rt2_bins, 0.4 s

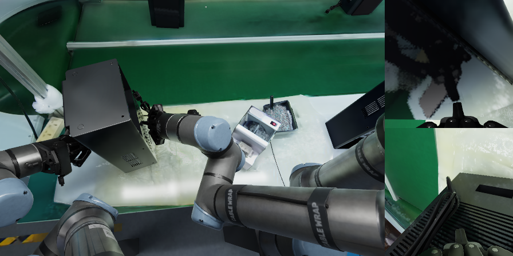R 400 86 171, 50 57 -65, -81 4 -58, 1. L 361 252 150, 50 -61 -61, -77 0 -63, 0. Camera 77 0 753, 44 -10 -89, -11 -99 5

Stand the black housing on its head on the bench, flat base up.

0 130 125 125 127 129 127 254 128 130 126 128 128 128 255
